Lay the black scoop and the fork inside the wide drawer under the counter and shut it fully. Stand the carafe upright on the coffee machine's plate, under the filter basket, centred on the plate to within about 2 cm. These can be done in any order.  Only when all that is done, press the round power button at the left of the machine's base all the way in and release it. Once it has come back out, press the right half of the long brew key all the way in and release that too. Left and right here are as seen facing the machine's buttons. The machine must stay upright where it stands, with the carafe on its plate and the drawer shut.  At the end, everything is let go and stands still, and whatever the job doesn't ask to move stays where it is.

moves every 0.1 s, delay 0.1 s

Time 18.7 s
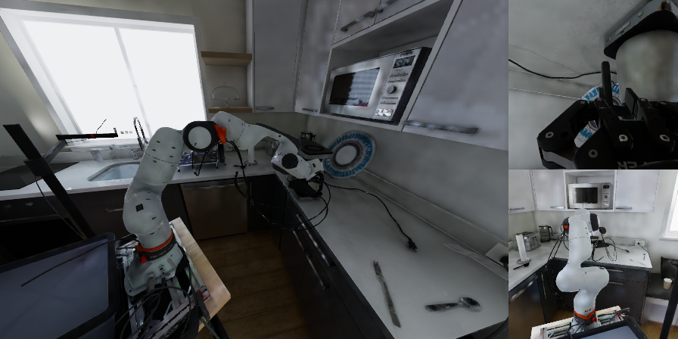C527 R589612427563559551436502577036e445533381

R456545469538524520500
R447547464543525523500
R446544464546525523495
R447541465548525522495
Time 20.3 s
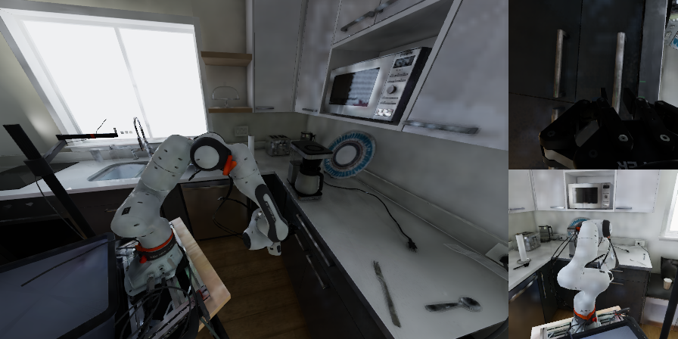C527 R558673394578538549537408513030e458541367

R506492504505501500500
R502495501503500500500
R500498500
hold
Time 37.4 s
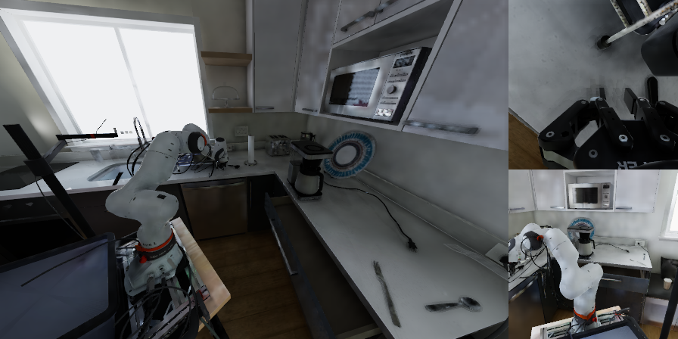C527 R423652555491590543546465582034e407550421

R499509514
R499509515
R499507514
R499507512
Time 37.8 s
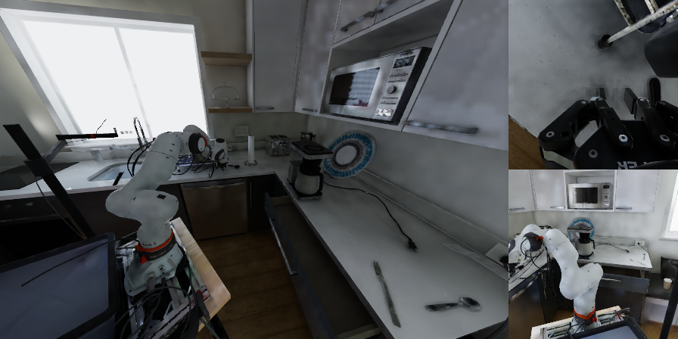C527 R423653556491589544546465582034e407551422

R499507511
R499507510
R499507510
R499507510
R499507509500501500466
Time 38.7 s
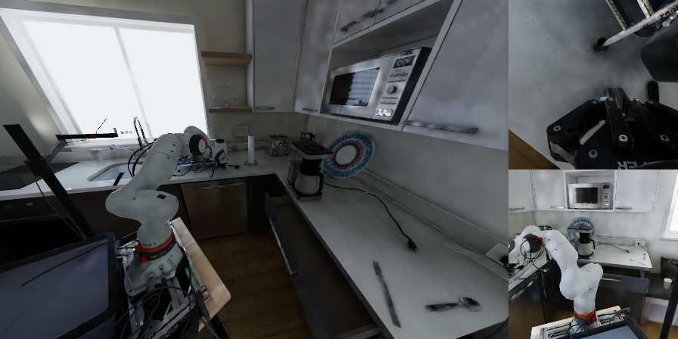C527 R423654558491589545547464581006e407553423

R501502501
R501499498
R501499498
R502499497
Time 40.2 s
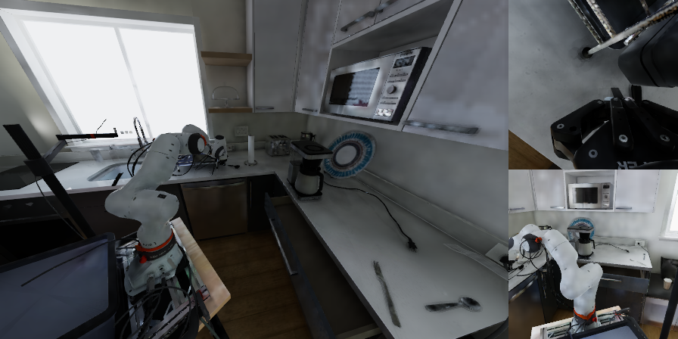C527 R423646561492589546548463580000e406552422

R500484489
R501491489
R501493489
R500493489
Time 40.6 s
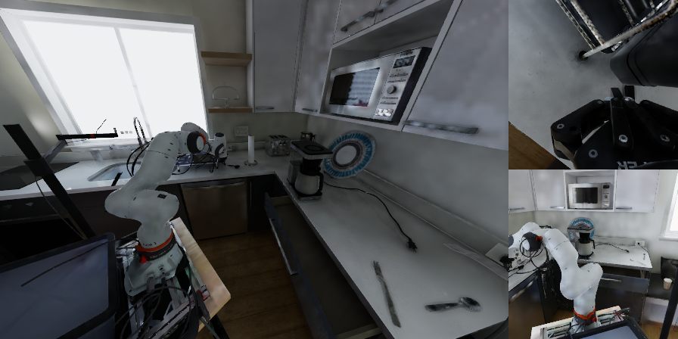C527 R423642561492589545548463580000e406550421

R500492490
R499492491
R499494493
R499497495
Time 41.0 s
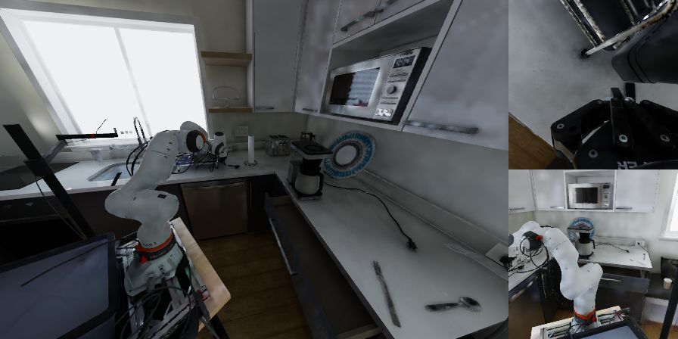C527 R423640559492589544547464580000e406549420

R500501498
R500502500
R500503502
R500501503
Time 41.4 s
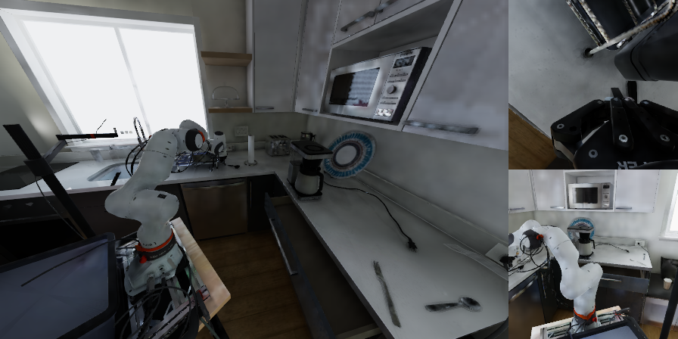C527 R423640558492590543547465581000e405547419

R500501504
R501500504
R501500504
R501500504
R501500504
R501500504
R514501508501501500537
R528503512501502500537
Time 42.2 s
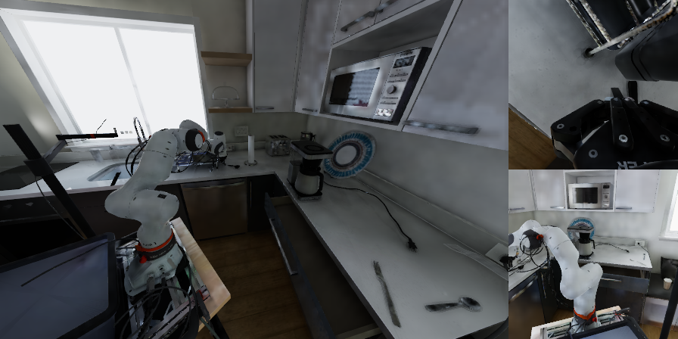C527 R423640558493590544547465581002e406548420

R539505515501503501535
R545507517500503501525
R547508518500502502515
R546508520500502501507
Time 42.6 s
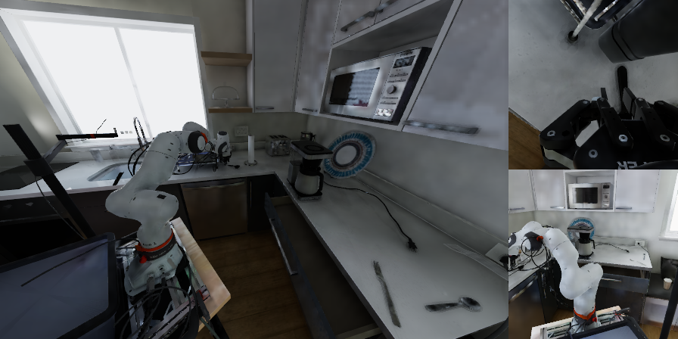C527 R435640561495590544551464578037e409552421

R531507517
R517506513
R505505509
R500504506
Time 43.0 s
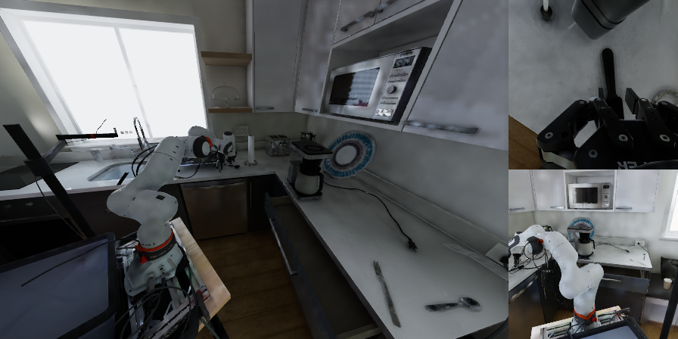C527 R443641563496589545552464577037e412558423

R499502504
R499502503
R499502502
R500502501
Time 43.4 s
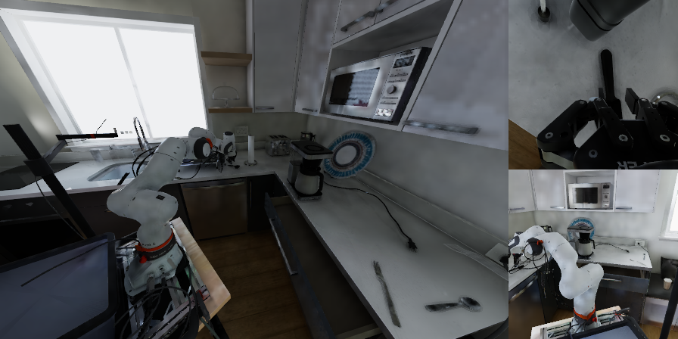C527 R443641565496589544552464578037e413559424

hold
hold
hold
hold
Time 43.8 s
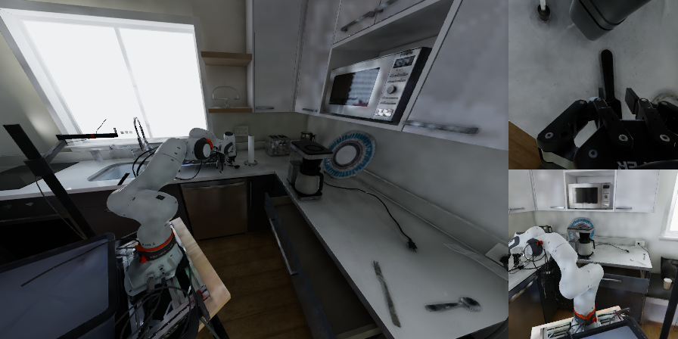C527 R443642565495590544551464578037e413560424

hold
hold
hold
hold
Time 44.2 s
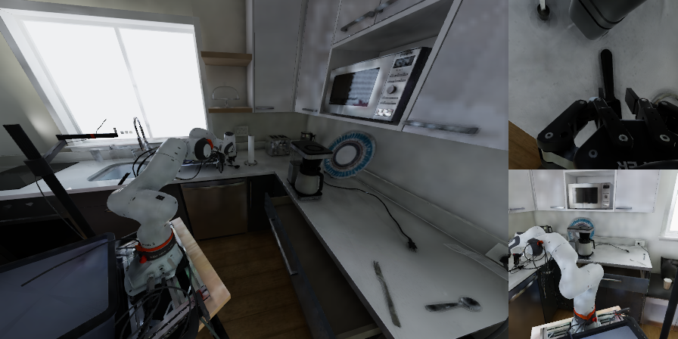C527 R443642565495589544551464578037e413561425

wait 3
R499508503
R498517507500502501500
R498523510
R498527514
R499524514
R499519514
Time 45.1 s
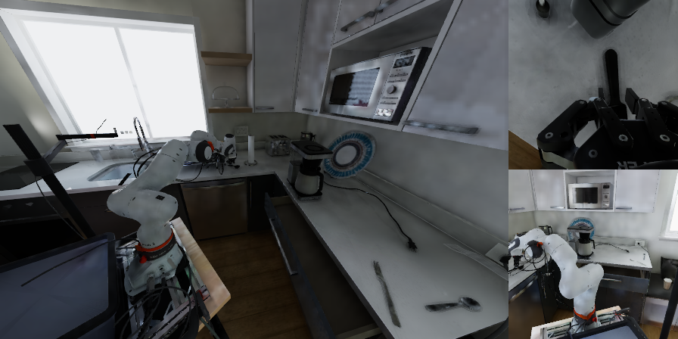C527 R443647566494590544551465578037e413565426

R499513512
R499509510
R499508509
R498508508
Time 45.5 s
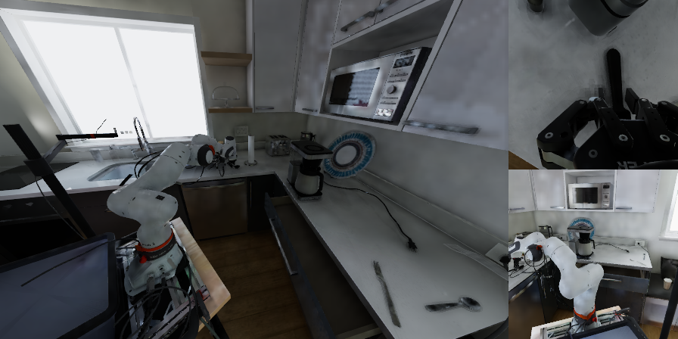C527 R443652568494590544551465578037e414570427

R498508507
R498509507
R498507506
R498506505
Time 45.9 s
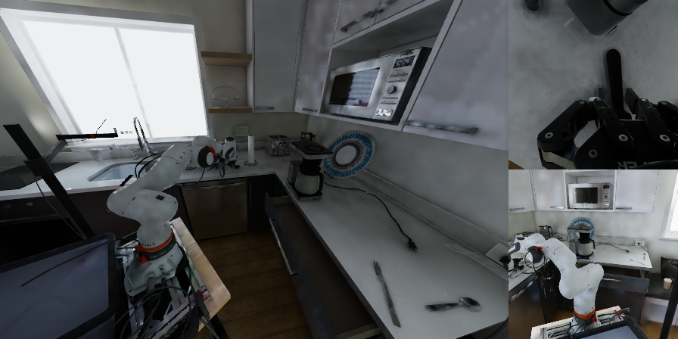C527 R443653569494589544551465578037e414573428

R498506504
R498506503
R498506503
R498506502
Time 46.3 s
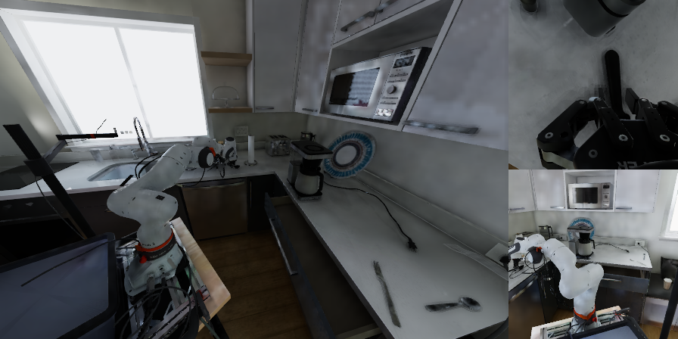C527 R443653569494589545552464578037e414574428

R499506502499502499463
R499506501499502499463
R500506501499501499465
R501505500500501498475
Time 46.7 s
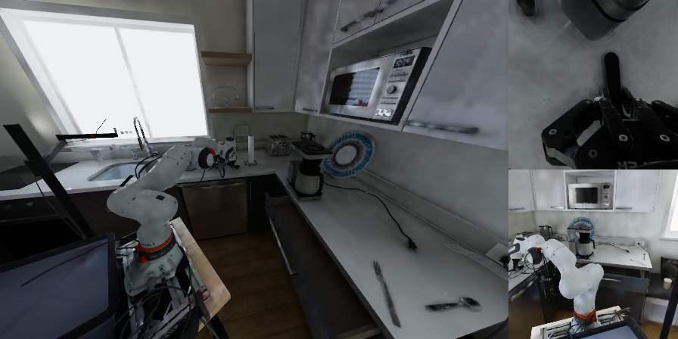C527 R442653570494589545553465577020e414575428

R502504499499501498480
R502504498499501499480
R502504498499500499480
R502504498
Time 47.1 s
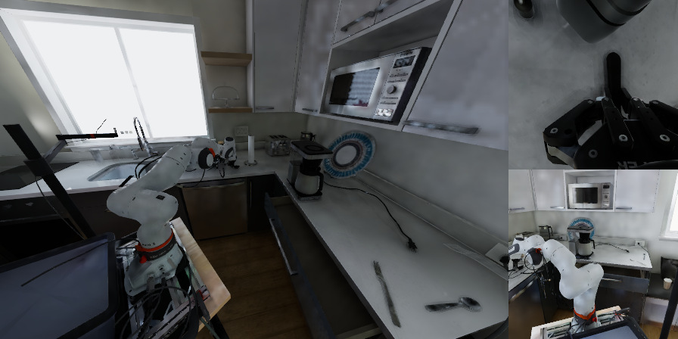C527 R442653570495589545553465577020e413575429

R502504498
R502504498
R502504498
R502497498
R502490498
R502480498
R502471498
R501460498
R500450499
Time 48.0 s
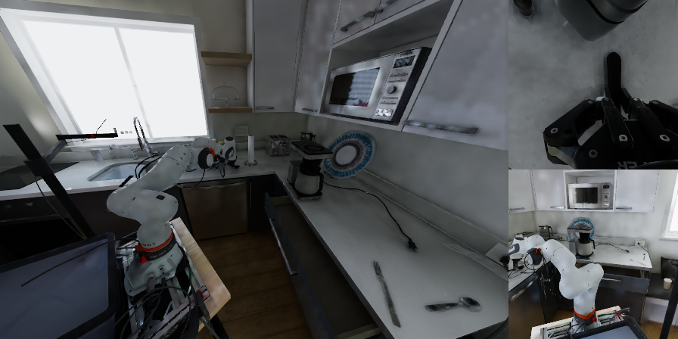C527 R443652570496590544553465577020e413575428

R499455498
R498464497
R498474496
R498481496
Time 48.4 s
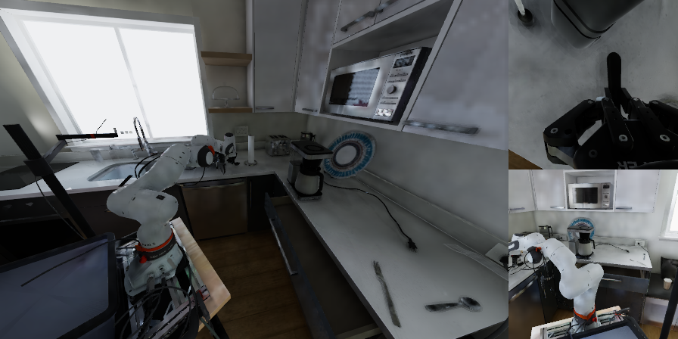C527 R443645571496589544553464577020e413572428

R498484496
R498484496
R498485496
R498488495
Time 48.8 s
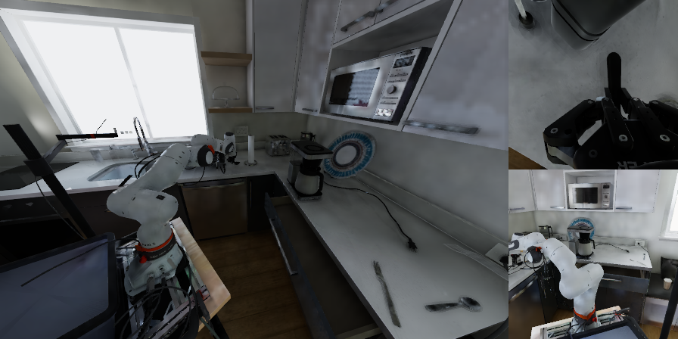C527 R443643571495589545553464577020e413571428

R498493495
R499498496
R499502498
R499503500
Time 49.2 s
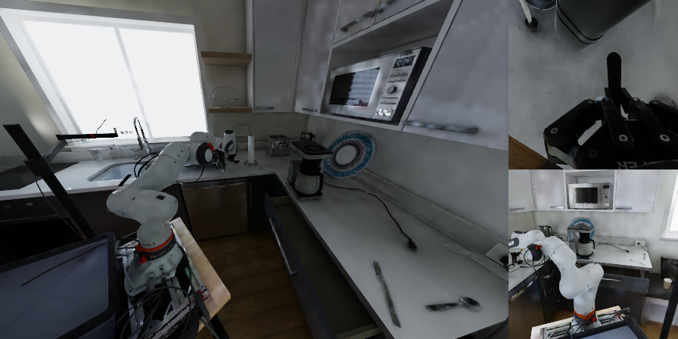C527 R443640570495590544553465577020e413568427

R499502502
R500501503
R500499503
R500499503
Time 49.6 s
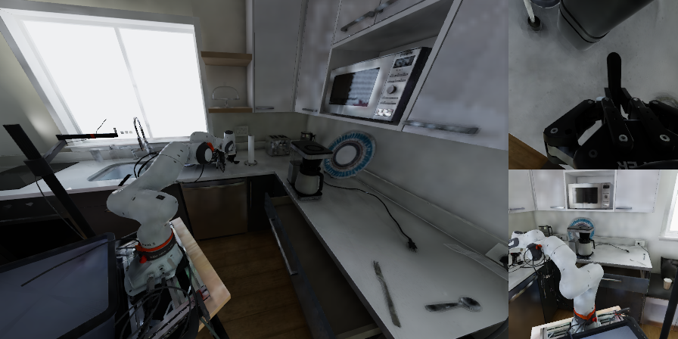C527 R442641569495590543553466578020e413567427

R500499503
R500499503
R500499503
R500499503
R517500481500502501490
R533501459499503503490
R547502437497504505490
R553500421496505507490
R550498413496505507490
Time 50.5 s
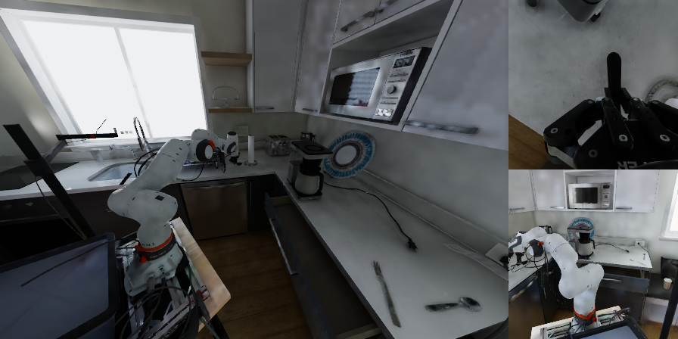C527 R453642561496590543556467576020e416561423

R544497411496504507490
R540498411496504506490
R538498413497504505490
R539499415497504505490
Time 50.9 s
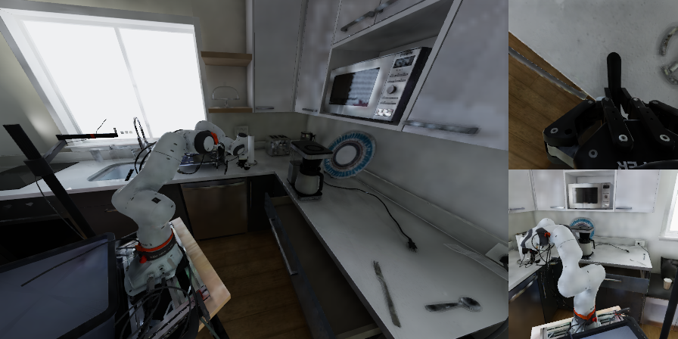C527 R471642538493592538563474574020e423546413

R540499416497505504490
R541499418498505504490
R541499419498505503490
R542499420498505502490
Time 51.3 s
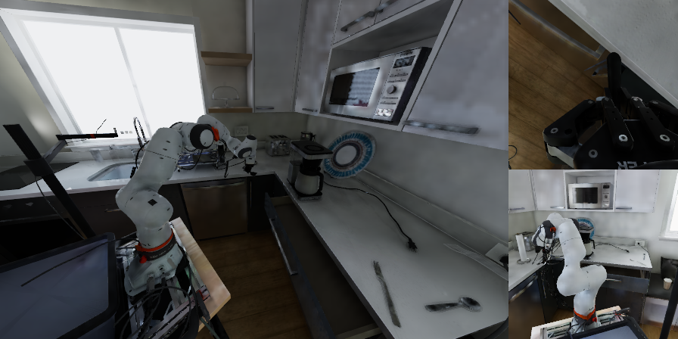C527 R488643512491593535568480570020e428536402

R543498421498505502490
R543498421498506502490
R544498422498506502490
R543498422497505501490
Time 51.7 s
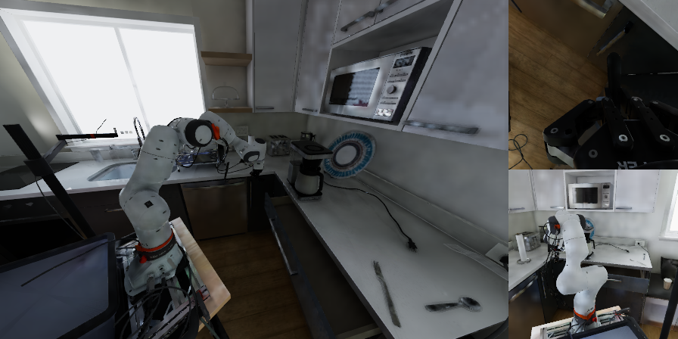C527 R502644492494594533572482567020e431531395

R543497424498505501490
R543497425498505501490
R543497426498506501490
R544497426499506500490
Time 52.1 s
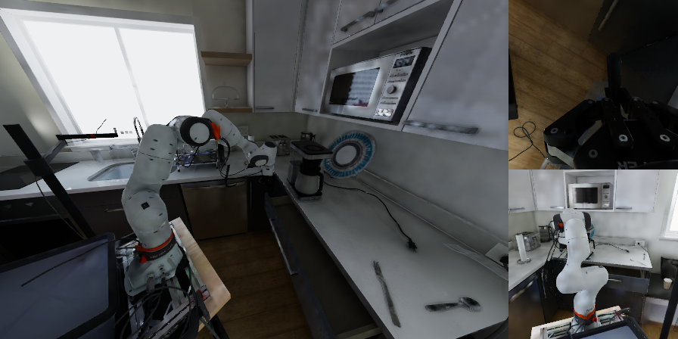C527 R520645466497596529577484561020e434529387

R544498427499506499490
R545498428499505499490
R545498429500505498490
R543501434500505498490
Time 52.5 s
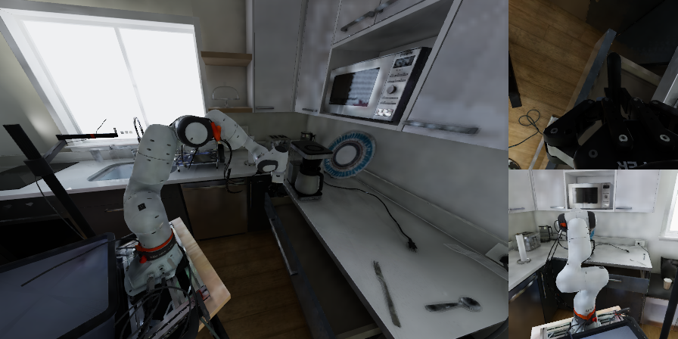C527 R534645446501596527581483557020e438528383

R541506438500505498490
R534518451500504499490
R529529462500503499490
R521545478
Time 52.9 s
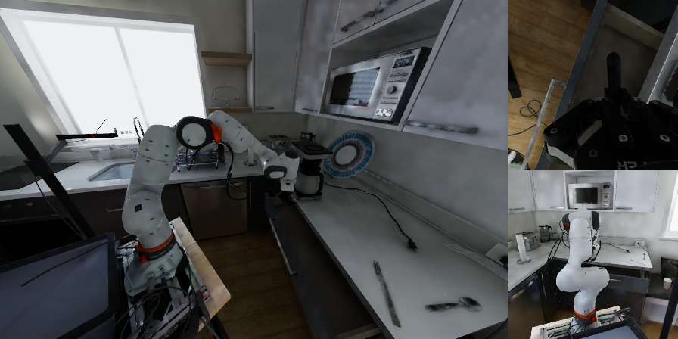C527 R545646426505596526584482552020e442529378

R518556490
R516562499501497498490
R515563504501493498490
R516557505501485498490
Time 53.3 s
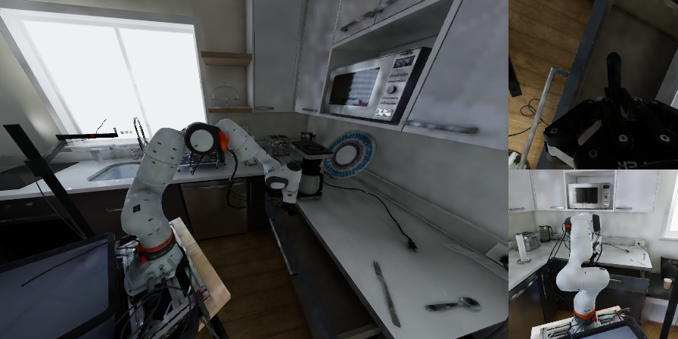C527 R547661421504597525584483552020e447535379

R518550505502478498490
R520543505502475498490
R520540504503474498490
R517538503502479499490
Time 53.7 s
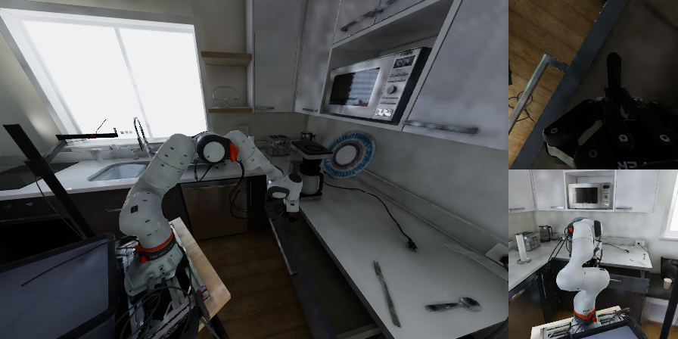C527 R548675422500597526571482568020e455544381

R514537503502484500490
R512532503501489500490
R510528503501491500490
R509519503501494500490
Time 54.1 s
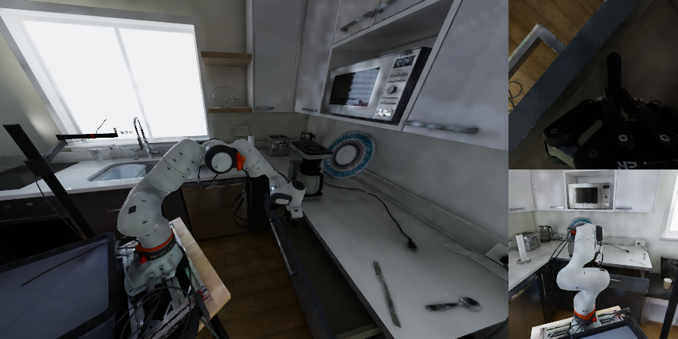C527 R550685422497596526560481578020e460552381

R508512502501496500490
R508506501
R507503500
R506503499501498501514
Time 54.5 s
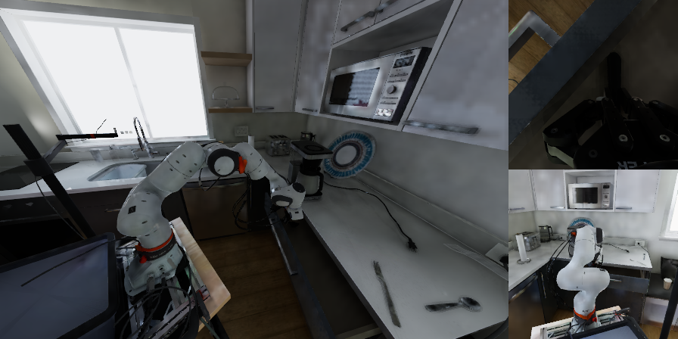C527 R551688423496596526558481579020e462555381

R505503499501498501512
R504504499501499501512
R503504499500499501505
R501503500
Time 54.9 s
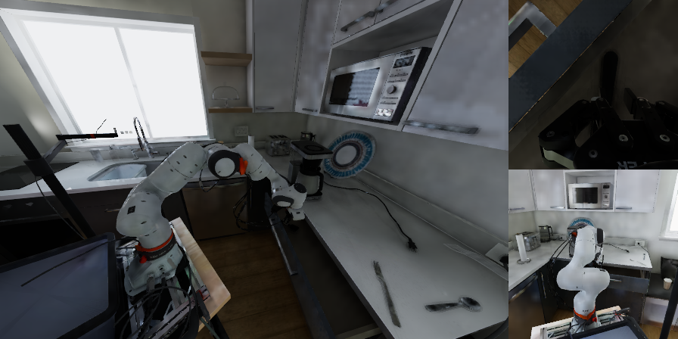C527 R552689422496596527557480580032e462556380

hold
hold
hold
hold
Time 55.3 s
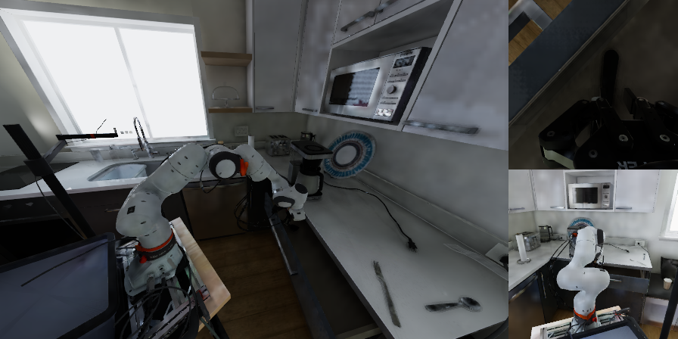C527 R552689422495596527557481580032e463557380

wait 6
R498486499500504500500
R497473499500507500500
R496460499500515500500
R493451498500521500500
R489445497500528500500
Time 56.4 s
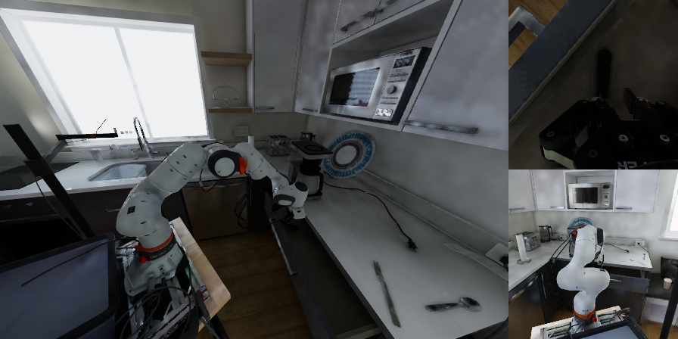C527 R554683423498596527564481574032e460552380

R486442496500532500500
R486436495500527499500
R487430494500520499500
R493431485500515498500
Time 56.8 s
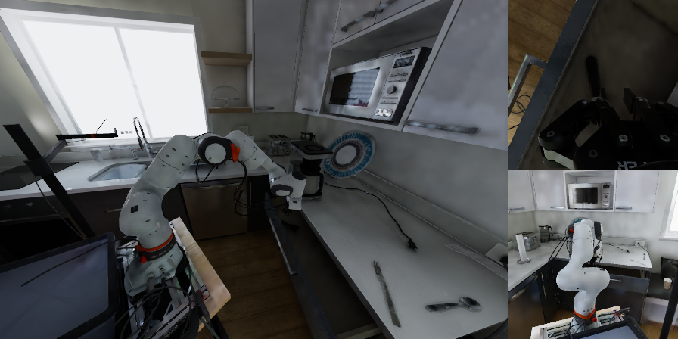C527 R553669424503596526579482558032e454543381

R498435475499512499500
R507451455497514500500
R517465439496517500500
R524477428495520499500
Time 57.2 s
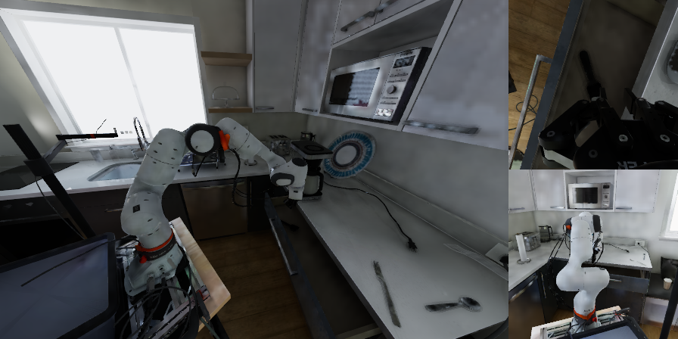C527 R557651417509597524586480547032e448534378

R529484424495521499500
R532485425496521498500
R535484426496521498500
R539484428497522497500
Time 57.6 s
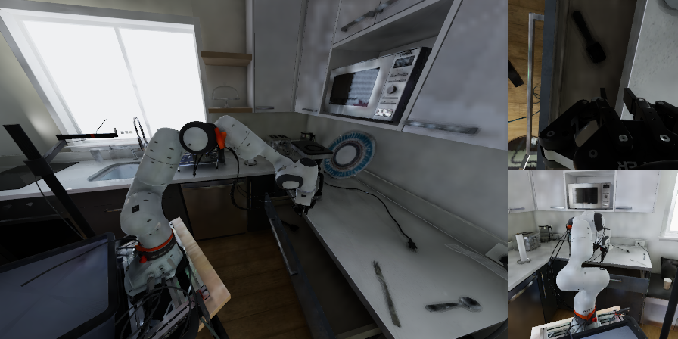C527 R566645393515598516593481530032e448533374

R542485428497522497500
R544488428497522496500
R546489428496521496500
R547490428496521495500
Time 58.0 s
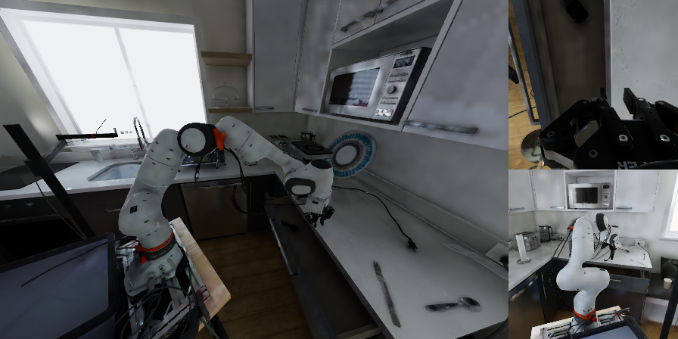C527 R577640370522597509597478509032e451534370

R548490428497521495500
R548490428497521494500
R549490428498521494500
R549491429499521493500
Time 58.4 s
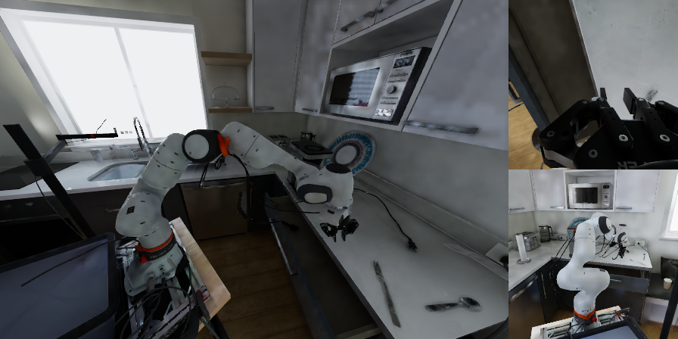C527 R590635344529596498595471487032e458541365

R550492431499520493500
R548501440500518493500
R547511450501515494500
R543527466501510495500
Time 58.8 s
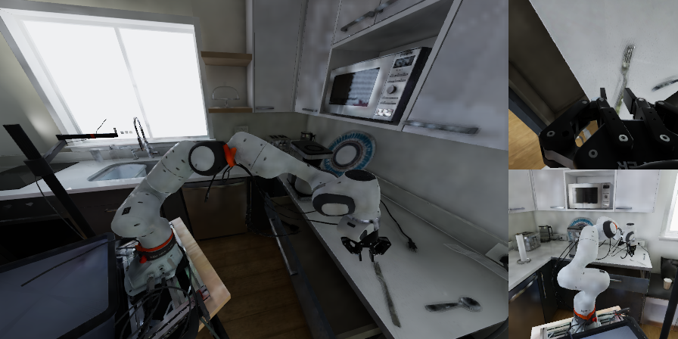C527 R600633325533594491590466472032e465549360

R540540478501507496500
R530534491501504497500
R522523499502502498500
R516509504503501498500
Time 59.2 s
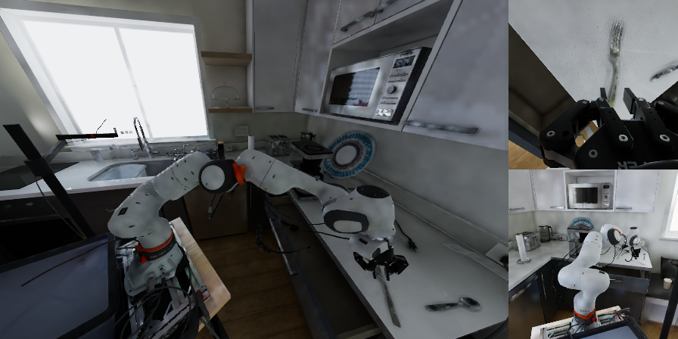C527 R608642316534593487587464467032e471562355

R512499504504501498500
R508495503504501498500
R506496502504501498500
R504500501503501498500
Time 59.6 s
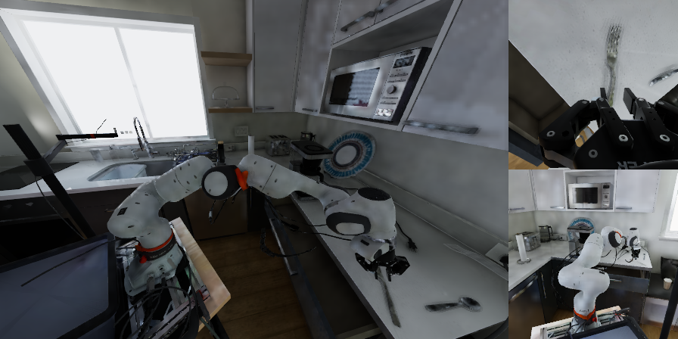C527 R610642317535593487587463466032e472566354

R502503501
R501504501
R501503501
hold
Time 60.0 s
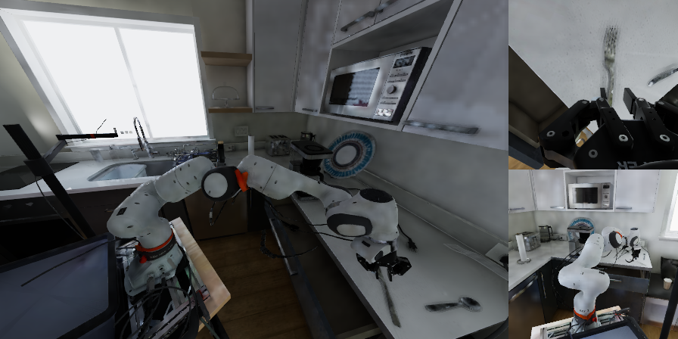C527 R611643317535593489586463464032e473567353

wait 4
R505508498501499499500
R510518496502498499500
R513525495502498499500
R514529494
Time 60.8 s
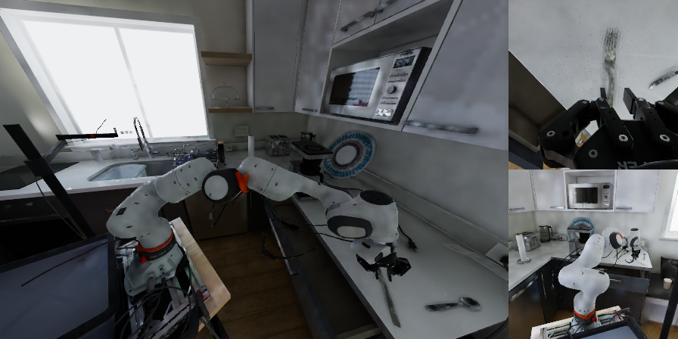C527 R612645317536593491586463464032e473569351

R512525496
R510519499
R507513501
R505509503
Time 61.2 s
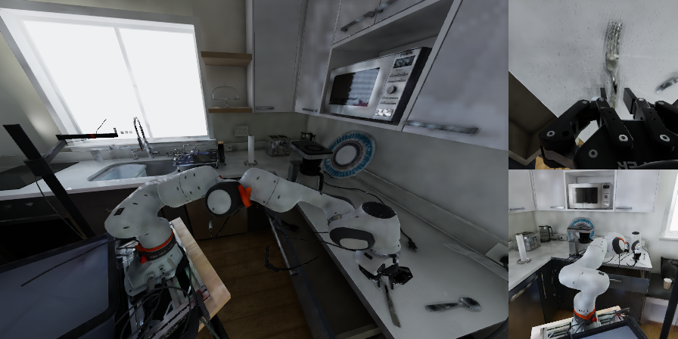C527 R615652315537593492586463465032e475577348

R504508503
R502508502
R501506502
R499506502
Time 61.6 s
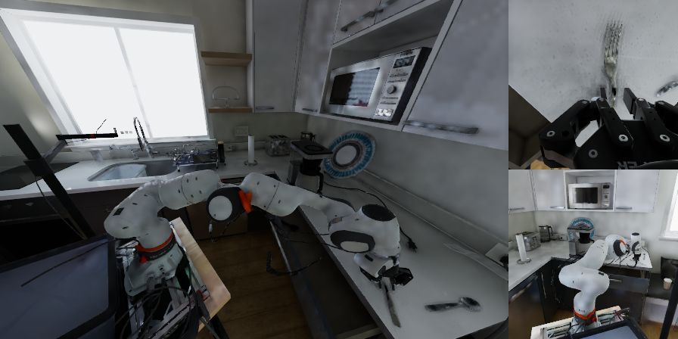C527 R617654315538592492586461466032e475581346

R497506502
R496506502
R496506502
R496506502
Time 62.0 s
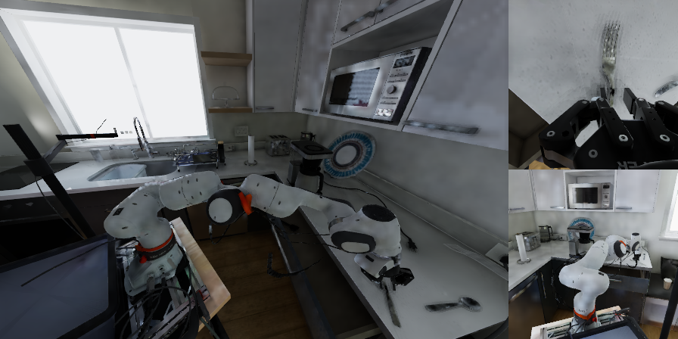C527 R617654315539592492585461466032e475583345

R496506502501500502468
R496505502501500502468
R497505502501500501471
R499503500500500500481
